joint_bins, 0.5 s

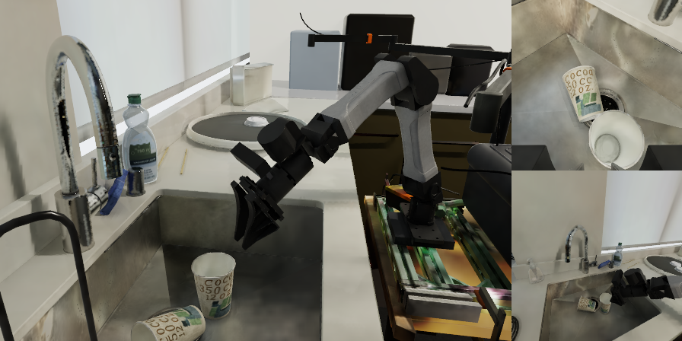R joints 39 111 78 -5 2 -4, 407 317 0, 63 47 -61, 64 -76 8, 29. Camera 280 972 403, 15 -92 -36, -99 -16 1

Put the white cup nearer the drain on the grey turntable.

130 129 122 133 129 129 97
